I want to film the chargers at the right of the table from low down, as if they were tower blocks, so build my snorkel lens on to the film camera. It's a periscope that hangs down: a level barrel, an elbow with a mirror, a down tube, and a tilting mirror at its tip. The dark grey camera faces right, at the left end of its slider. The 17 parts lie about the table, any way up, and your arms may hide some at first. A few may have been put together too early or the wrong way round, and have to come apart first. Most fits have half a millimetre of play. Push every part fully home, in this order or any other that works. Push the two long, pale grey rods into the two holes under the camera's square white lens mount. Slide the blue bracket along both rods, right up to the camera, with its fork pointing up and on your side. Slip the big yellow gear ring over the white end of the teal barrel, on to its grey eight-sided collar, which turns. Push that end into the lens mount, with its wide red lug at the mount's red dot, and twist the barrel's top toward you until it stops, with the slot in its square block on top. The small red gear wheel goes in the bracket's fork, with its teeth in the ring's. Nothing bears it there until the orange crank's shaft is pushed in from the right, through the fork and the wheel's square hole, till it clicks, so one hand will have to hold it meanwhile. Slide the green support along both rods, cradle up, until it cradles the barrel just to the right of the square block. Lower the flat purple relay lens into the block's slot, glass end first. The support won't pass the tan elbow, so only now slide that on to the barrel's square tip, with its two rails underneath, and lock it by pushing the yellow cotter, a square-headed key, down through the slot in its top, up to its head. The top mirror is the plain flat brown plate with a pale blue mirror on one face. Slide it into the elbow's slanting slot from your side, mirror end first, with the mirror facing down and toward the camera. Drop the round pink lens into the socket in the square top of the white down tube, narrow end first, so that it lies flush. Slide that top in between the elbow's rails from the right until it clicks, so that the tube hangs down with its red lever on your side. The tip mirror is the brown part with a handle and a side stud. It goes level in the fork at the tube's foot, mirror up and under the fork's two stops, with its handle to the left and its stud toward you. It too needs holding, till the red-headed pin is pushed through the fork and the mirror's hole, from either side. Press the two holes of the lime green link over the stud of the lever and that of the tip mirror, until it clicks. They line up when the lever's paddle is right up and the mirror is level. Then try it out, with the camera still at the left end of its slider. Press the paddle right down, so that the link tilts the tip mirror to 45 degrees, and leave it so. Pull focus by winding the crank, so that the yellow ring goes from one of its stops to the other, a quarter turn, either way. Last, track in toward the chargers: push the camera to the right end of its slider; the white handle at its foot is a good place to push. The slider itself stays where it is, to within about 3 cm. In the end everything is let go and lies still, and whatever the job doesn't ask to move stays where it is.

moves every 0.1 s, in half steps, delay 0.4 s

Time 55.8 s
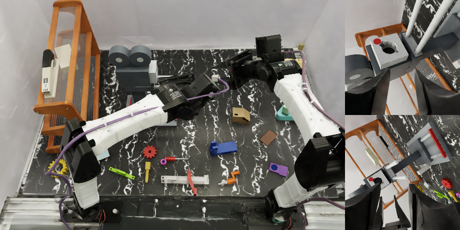C559 R532671391447562557531577445041 L487666381480545587519589458034

R543540449534486464500 L514510496
R540542447534484462500 L510510497
R535542456530486464500 L506508497
R533544452530484462500 L502508500
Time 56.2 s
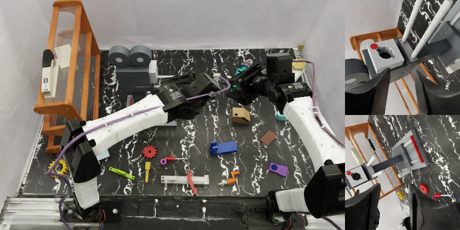C559 R540677381454561564543579456041 L489667381484546587525587458034

R531546450530482458500 L498506500
R524544461524484465500
R521544457524484461500
R517548456523482455500
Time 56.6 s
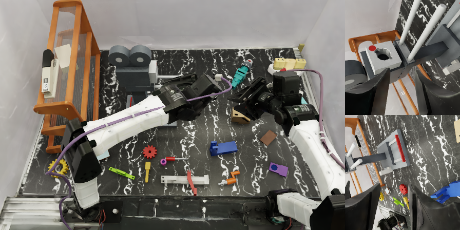C559 R545682371458559569557576469041 L491668381486547587525587457034

R512562448522480449500
R508564443522480445500
R502566447520482441500
R500572450517486440500
